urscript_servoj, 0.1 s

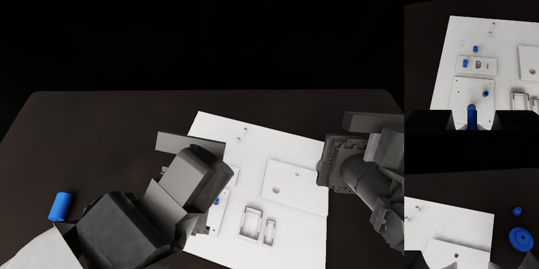R joints -7 87 54 -2 0 -1, 414 -300 115, 81 -10 -58, -10 -99 2, 45. L joints -44 98 77 -32 -18 -24, 328 -15 123, 63 -17 -76, -24 -97 2, 11. Camera 175 -36 559, 59 0 -80, 0 -100 -1
servoj([-0.1173, 1.5131, 0.9381, -0.0409, 0.0002, -0.0238]) # right
rq_move(101) # right
servoj([-0.7715, 1.7148, 1.3512, -0.5650, -0.3199, -0.4220]) # left
rq_move(216) # left

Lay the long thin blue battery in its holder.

servoj([-0.2101, 1.5739, 0.9368, 0.0198, -0.0298, -0.0441]) # right
rq_move(103) # right
servoj([-0.8428, 1.8435, 1.4728, -0.6225, -0.3612, -0.4913]) # left
rq_move(255) # left
